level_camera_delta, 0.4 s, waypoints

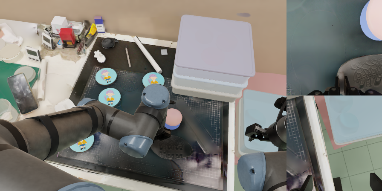R 387 710 268, 7 98 16, 91 0 -41, 88. L 33 836 332, 0 100 0, 99 0 -13, 10. Camera 875, 0 85 53, 100 0 0

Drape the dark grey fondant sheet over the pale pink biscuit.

R500500500 L516469497500500500499
